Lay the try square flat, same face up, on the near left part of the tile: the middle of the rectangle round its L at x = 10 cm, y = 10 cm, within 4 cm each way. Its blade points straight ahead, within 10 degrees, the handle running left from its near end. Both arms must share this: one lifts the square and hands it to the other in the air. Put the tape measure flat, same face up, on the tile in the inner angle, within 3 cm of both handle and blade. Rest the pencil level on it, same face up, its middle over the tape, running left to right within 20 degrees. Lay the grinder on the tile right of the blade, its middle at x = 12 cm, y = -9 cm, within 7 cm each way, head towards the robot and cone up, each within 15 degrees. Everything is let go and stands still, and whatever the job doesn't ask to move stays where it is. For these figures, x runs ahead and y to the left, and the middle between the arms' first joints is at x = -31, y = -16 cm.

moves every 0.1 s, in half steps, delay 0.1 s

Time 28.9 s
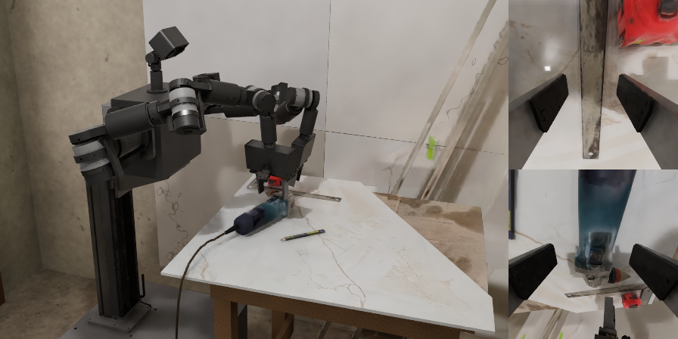C520 R515675673509599514414501551071e452584629 L535688729481598507534500594053e523640778

R506452464492424473477
R507460455490422472491e463466452
R511476447487422471500e463470450
R510486441486422469500
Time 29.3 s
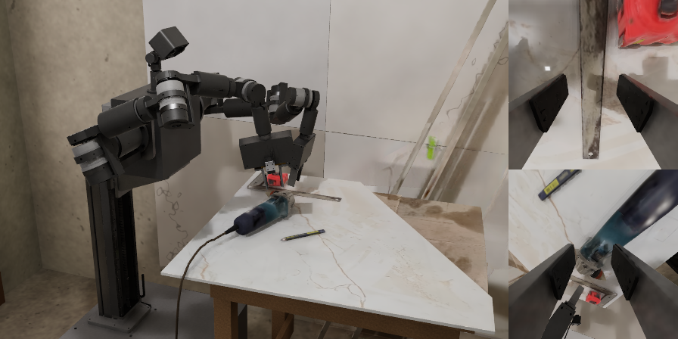C520 R517666665521596517403522494039e445578618 L535688729481598507534500594053e523640778

R512498440482422468500
R514508439480424469500
R514518444478424468500e475504443
R514526444477424466500e474506448
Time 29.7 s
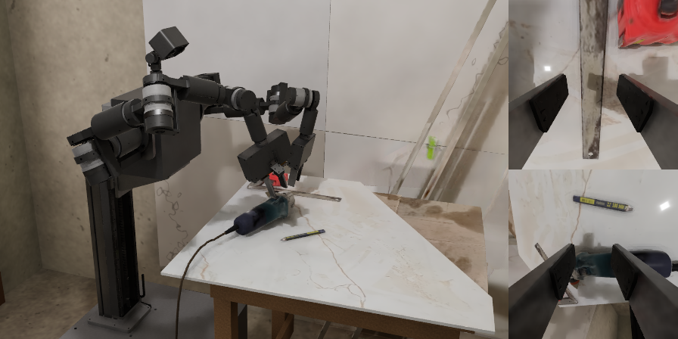C520 R520666653533593519431537437038e440577604 L535688729481598507534500594053e523640778

R514534450473426467500
R515538454471428468500
R515546465469428467500
R517552470466428466500
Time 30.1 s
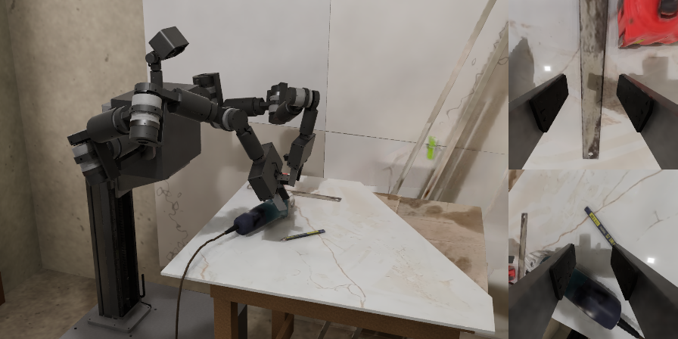C520 R524673643544587522487531406038e436581594 L535688729481598507534500594053e523640778

R514550480467434467500
R514546486470444470500
R509532495478460480500
R504522499487476488500
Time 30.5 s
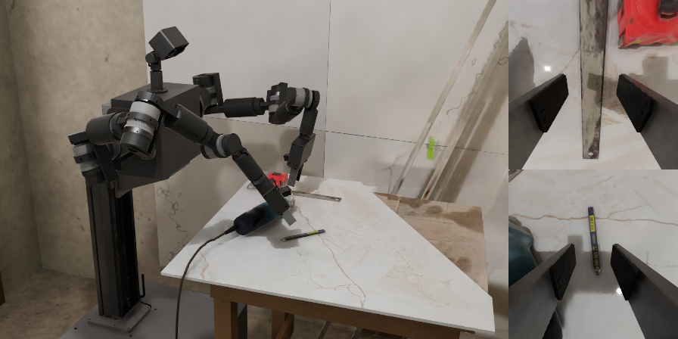C520 R527682639553581524535505406038e436585590 L535688729481598507534500594053e523640778

R502510499494490494500e504494511
R499504498
hold
hold
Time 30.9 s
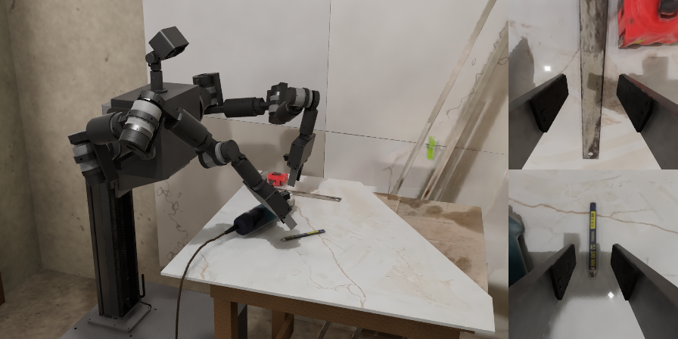C520 R527685639554580525542500409038e437585591 L535688729481598507534500594053e523640778

hold
R504508501
R508516504
R512530509
R517542511
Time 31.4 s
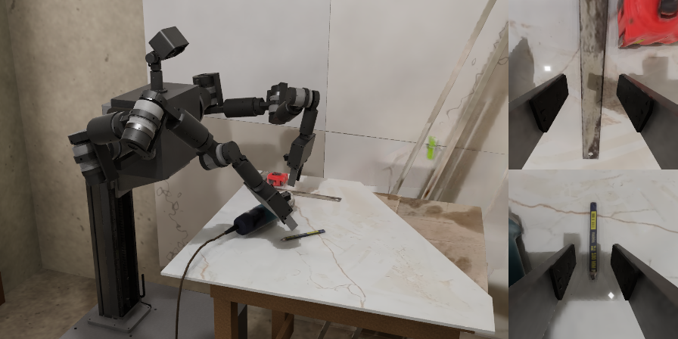C520 R528687640554580525541500409038e439586592 L535688729481598507534500594053e523640778

R519542512
R519536512
R514524508499500503462
R506514504499500503462
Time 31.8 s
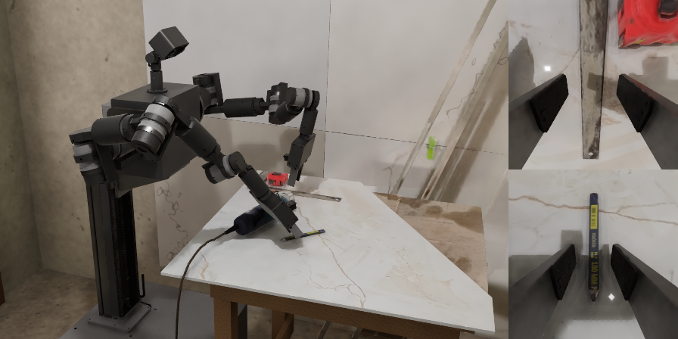C520 R532694641554581525542500409027e444589596 L535688729481598507534500594053e523640778

R501506502500500500484
R500502500500500500489
R500500500500500500489
R500500500500500500489
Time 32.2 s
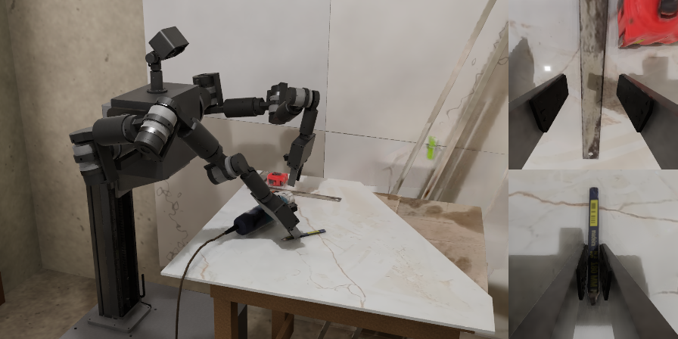C520 R533695642554581524541500409012e446590597 L535688729481598507534500594053e523640778

hold
hold
hold
R500492500 L502486495500488500486
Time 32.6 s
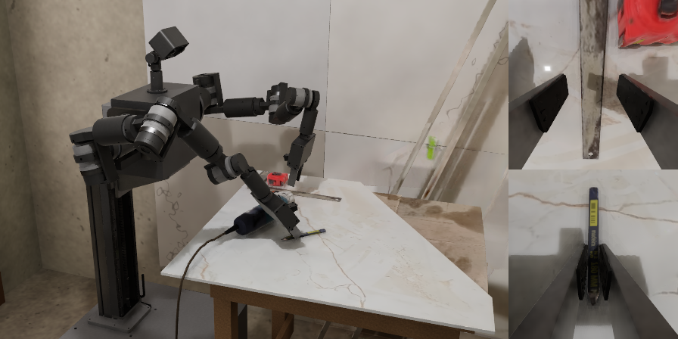C520 R533695642554581524542500409012e445590597 L535688729481598507534500594053e523639777

R499484503 L503472490498478501486
R497458514502498499490 L505442479497456503494
R494436524502496499490 L507418468496436508500
R487422552503492501490 L506402451495424510500
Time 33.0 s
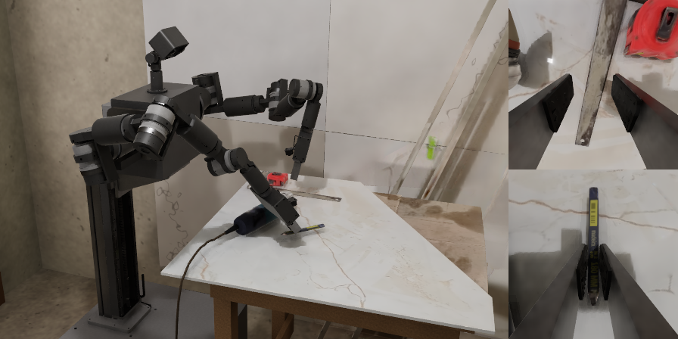C520 R532690644553581525543500410012e444589596 L536679726477597500509502600041e522634775

R481418575500488500490 L504396441495416515500
R475432596500486500490 L499414439495422517500
R473444612500482500490 L492432437497430516500
R467460620500480500490 L492464454498452511500
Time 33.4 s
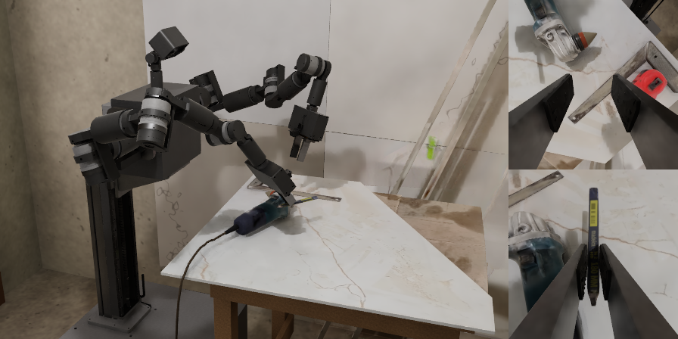C520 R528674661551581530551500414012e442584598 L536660714472594483451501587040e519621770

R466470623500482500490 L493484469498474507500
R470478615500484500490 L497498486499488504500
R471484608500486500490 L499498496e505498507
R481490575500492500490
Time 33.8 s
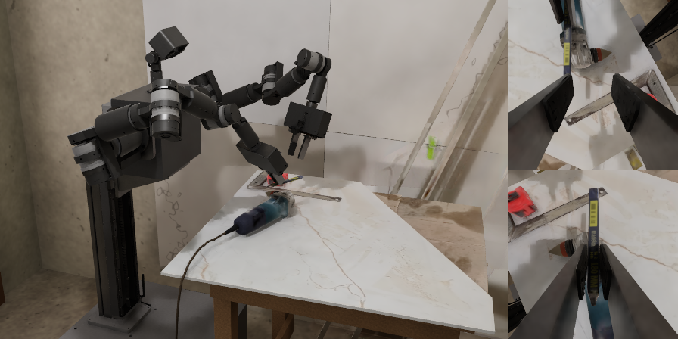C520 R521669686546581537562501422012e445581609 L535657708471593477436499577040e517618767

R487496547500494500490
R494500519
R498500507e495490515
Re494490513
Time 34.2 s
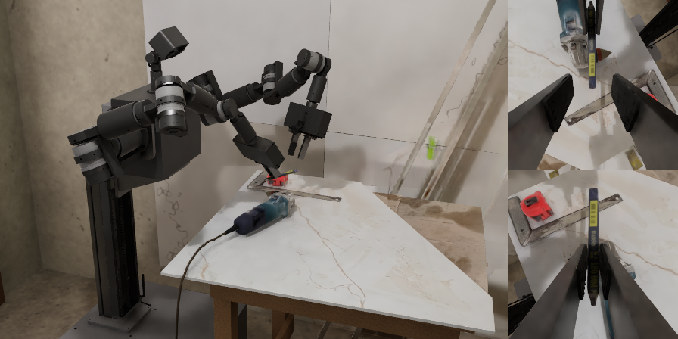C520 R519668694544581539565501424012e446580615 L535657708471593477436499577040e517618768

hold
hold
hold
L497506499
L497512497
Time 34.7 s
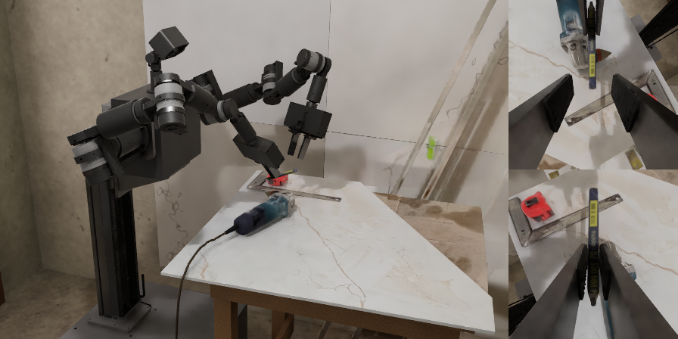C520 R519668695544581539565501424012e446579616 L535657708471593477436499577040e517618768

L494526494500498500500
L490536491
L488542491
L488544490501498502500
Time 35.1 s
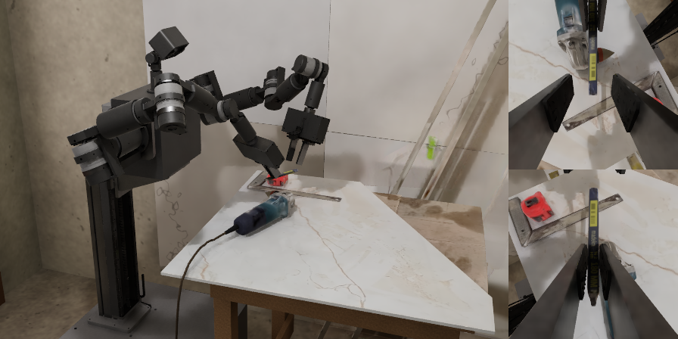C520 R519668695544581539565501424012e446579616 L533662707471593476435499576040e519624769

L490538491
L491530493
L494520496500500500461
L497512499500500500460
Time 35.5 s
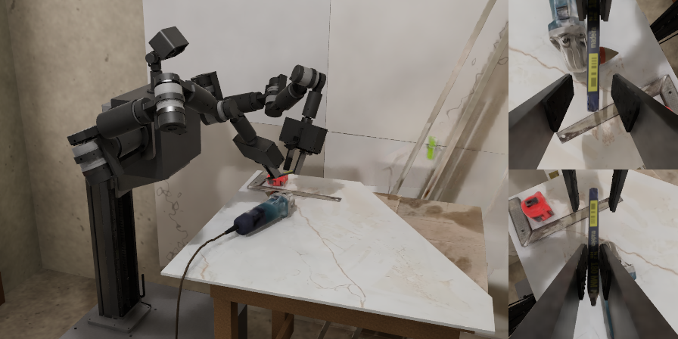C520 R519668695544581539565501424012e446579616 L531670705471593477435499576029e519630770

L500504500500500500484
L500500500500500500490
L500500500500500500490
L500500500500500500490
R500500500500500500527
R500498500500500500527
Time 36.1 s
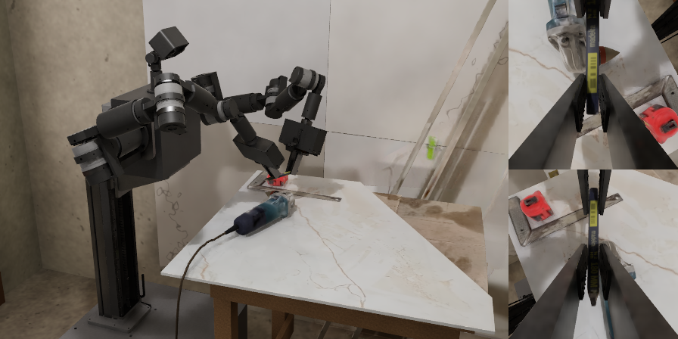C520 R519668694544581538565501424018e446579616 L531670705471593476435499576012e519631770

R496492495498500501513
R491486493
R486476490 L497502516500498500490
R484468485 L495502534500496500490
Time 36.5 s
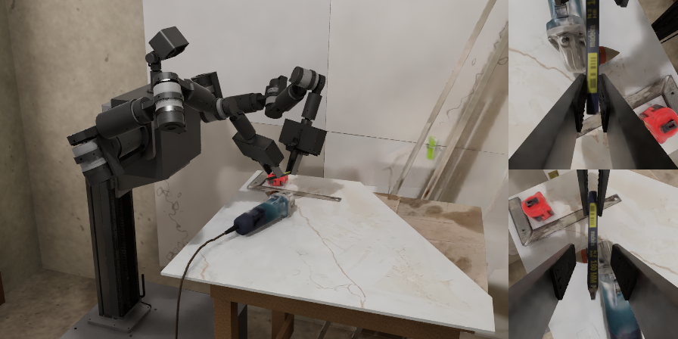C520 R518666693544581538565500424038e444578615 L531670705471593476434499576012e520633772

R486474486 L493508569500486500490
R490480491e481482494 L491512597500478500490
R496490495e488486502 L491520620500472500490
L487524628500466500490e514576620
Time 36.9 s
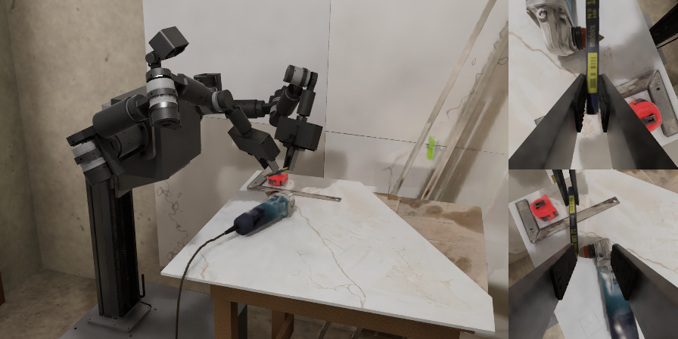C520 R515660692544581538565500424038e441575613 L529672721475593472425499566012e524644785

L488528630500464500490e506566632
L489530632500466500490
L489532621500470500490
L488534607500472500490
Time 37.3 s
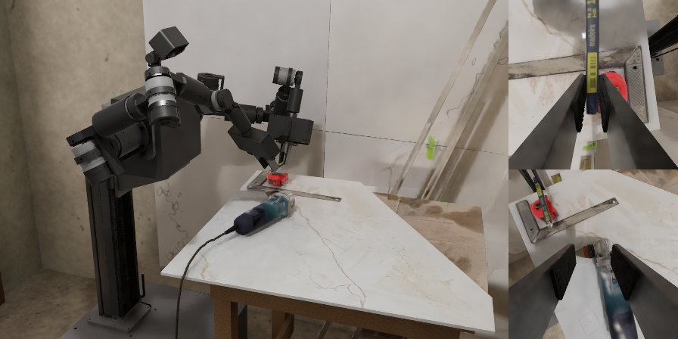C520 R515660691545581538565500424038e440574613 L527677748483593467411499545012e524658810

L491528574500482500490e479518601
L496522546500490500490e485500582
L499510522
L499504504
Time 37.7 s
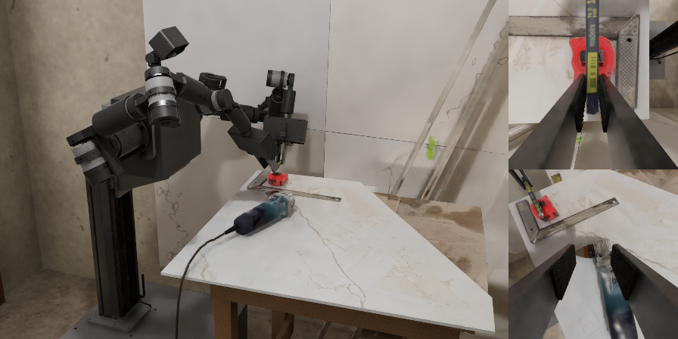C520 R515660691545581538565500424038e440574613 L525682762487593465406500534012e520663827

hold
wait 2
L499504498
L501508497
L501516497
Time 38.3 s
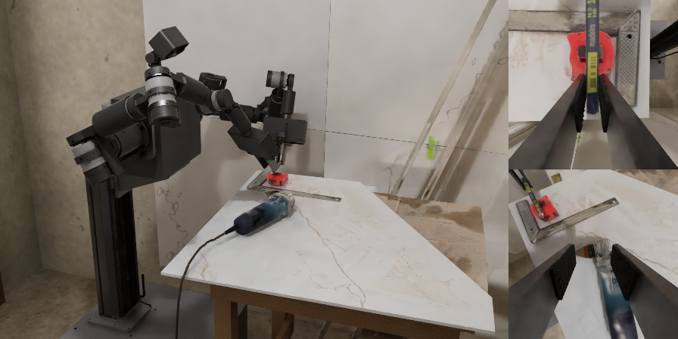C520 R515660691545581538565500424038e440574613 L525683762487593465406499534012e520663828

L501522496500502500490
L499522498e494504517
L499520498e494502519
L500514500500500500524
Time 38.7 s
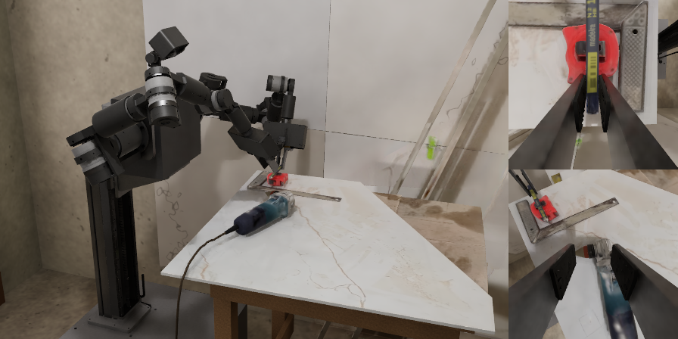C520 R515660691545581538565500424038e440574613 L525687762486593465406499534012e518665830

L502508499498500501524
L500504500500500500511
hold
hold
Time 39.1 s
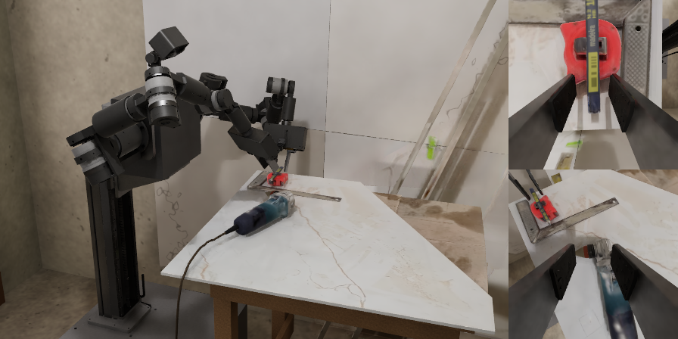C520 R515660691545581538565500424038e440574613 L525689761486593465406499535035e518665831

hold
R493492488500504500500 L501492504
R489482476500508500500 L503482508
R482468445500518500500 L504462505499502498500
R476460417499526503500 L503446501499502496500
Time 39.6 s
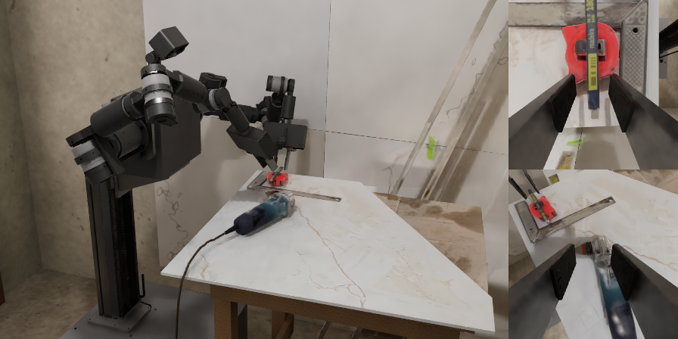C520 R513658687546581536561500421038e436572611 L525686762487593465406500535035e519663830

R475458392498530501500 L494444466496506489540
R475462379500532500500 L487446435493508481540
R479468373500534500500 L477458402492510473522e528462432
R483476372499534498500e418476473 L471472381492512471500e524466415
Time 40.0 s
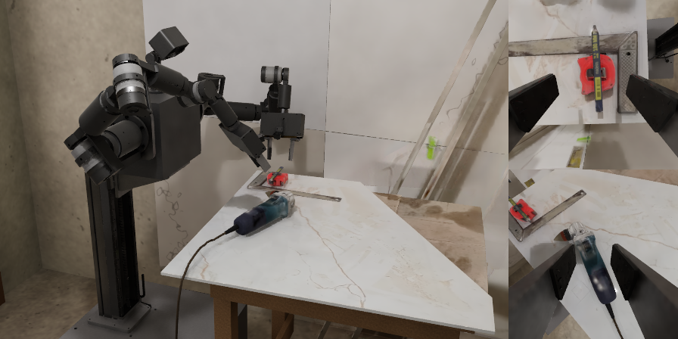C520 R508650664552582524542500409038e421565603 L524675753495593463408510538076e524657821

R494490383501530497500e433482486 L468482371493514469500
R502500395501528497500 L467488369493514469500
R506508430501520497500 L469494369493514469500
R506512459501512497500 L471498368495512470500
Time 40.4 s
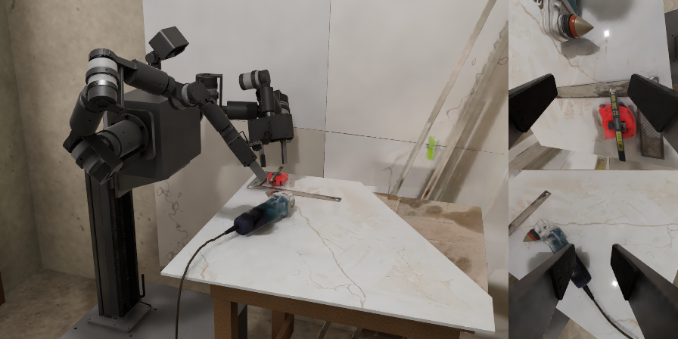C520 R507649641557581513522500402038e409562599 L518672726512590457417532546078e526651801

R505506483500506500500 L472502370497512469500
R501502496 L472504370497512467500
L480512380495510470500
L485518388497510474500e464496424
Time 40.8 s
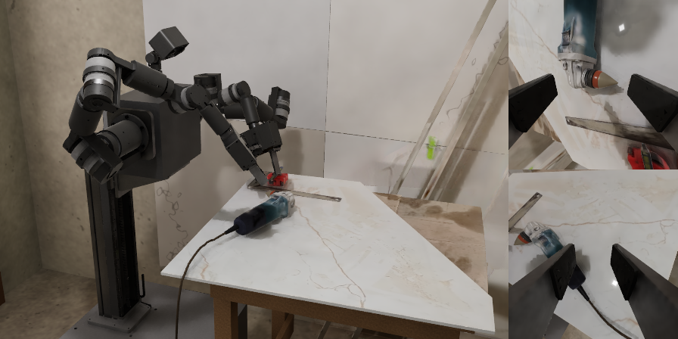C520 R507650638558581511518500402038e408561599 L512673699528584453431551550078e523645781

L492516424499508481500e469506445
L494514453498504488500
L499508479
Re497494510 L500502494
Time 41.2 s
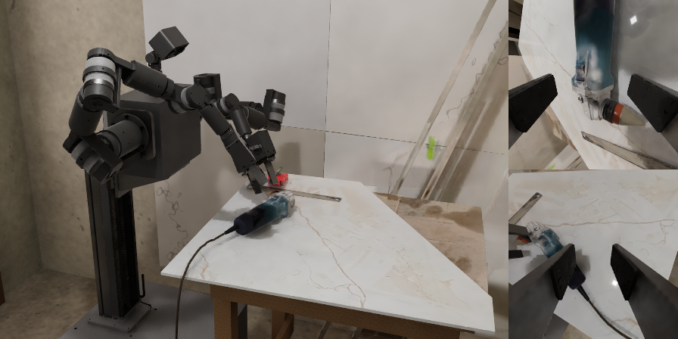C520 R507650638558581511518500402038e408561599 L511676684536579451440560553078e518645771

Re497494510
hold
hold
hold
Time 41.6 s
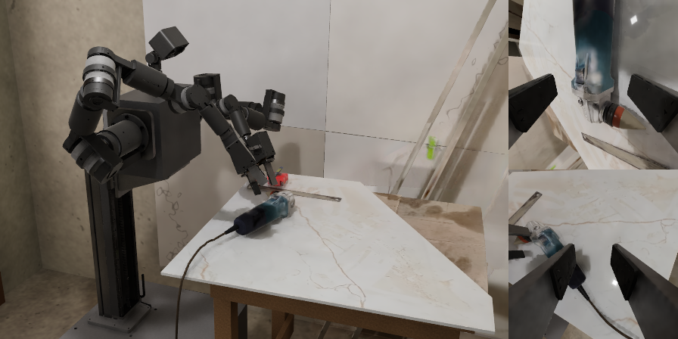C520 R507650638557581511518500402038e408561600 L511676684536579450440560553078e518645770

L501504496
L501510491
L503520484
L504526477502502499500
L510532475e481534488
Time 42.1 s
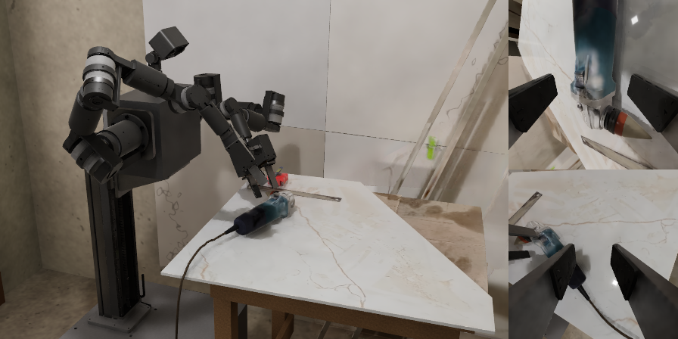C520 R507650638557581511518501402038e408561600 L512679681536579450440561553078e517647770

L511536472e476544487
L512540474
L515536477
L513530483
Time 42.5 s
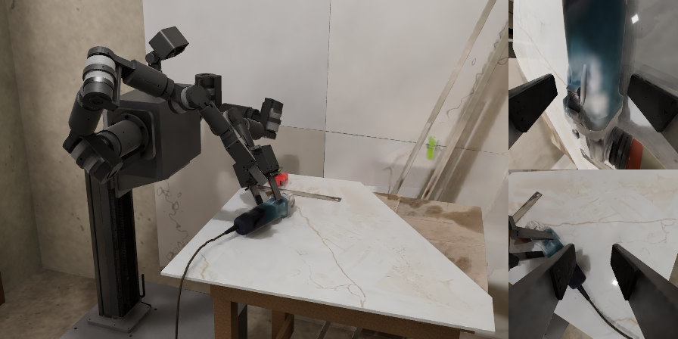C520 R507650638557581511518501402038e408561601 L514686676536579451441560553078e514653768

L510524486e478536493
L507516491e476538492
L502510495
L501504497500500500467
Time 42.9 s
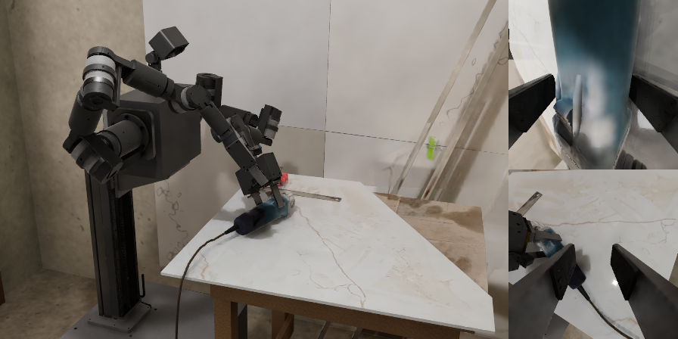C520 R507650638557581511518501402038e408561601 L516691673536579450441561553078e511658767

L500500500500500500467
L500498500500500500481e485516495
L500500500500500500480e485516495
L500500500500500500480
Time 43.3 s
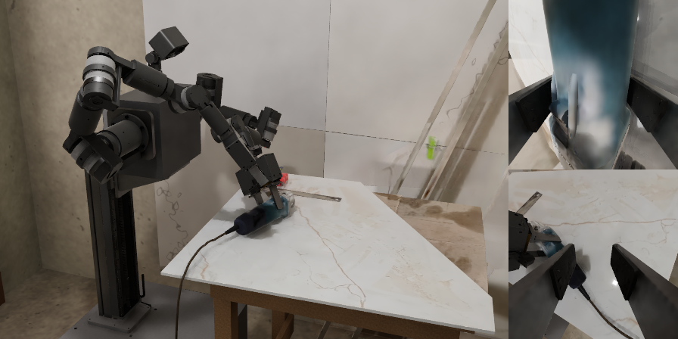C520 R507650638557581511518501402038e408561601 L516691673536579451441560554066e509660767

hold
hold
hold
L500494500
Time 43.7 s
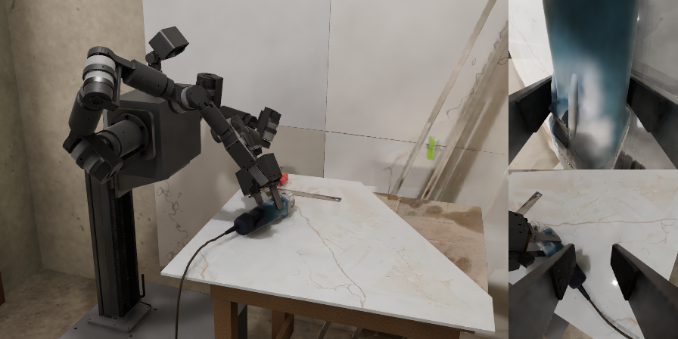C520 R507650638557581511518501402038e408561601 L516691673536579451441560554066e509660767

L500490500
L502484506503492503490
L504476511505486507490
L509476524507474512490e485482471
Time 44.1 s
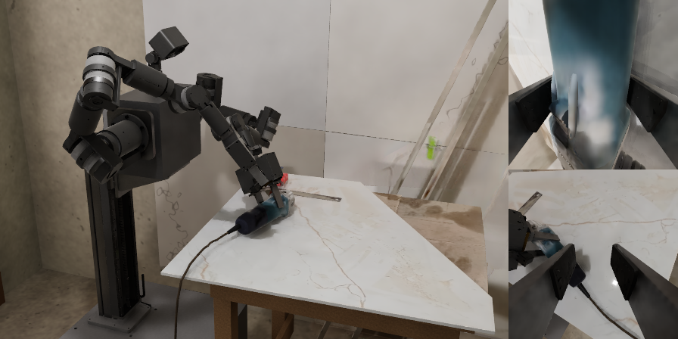C520 R507650638557581511518501402038e408561601 L516690675536582455437557553066e508658765

L510480533511464519490e482474468
L513486540513456525490
L513486540512454527490
L513488540509452531490
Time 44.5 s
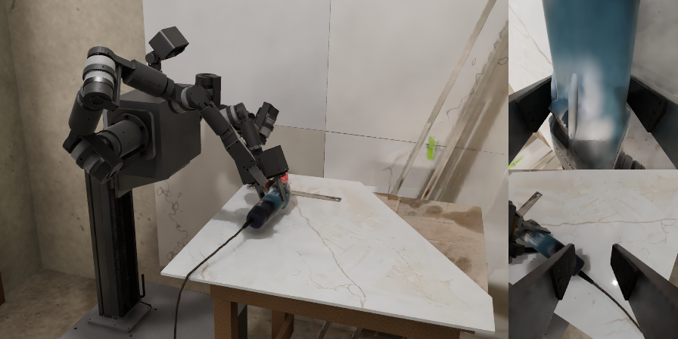C520 R507650638557581511518501402038e408561601 L518687682533590472417542537066e506653759

L513490540507452531490e508460493
L511492536505452532490e515462501
L510492533503452531490
L508494529498452530490
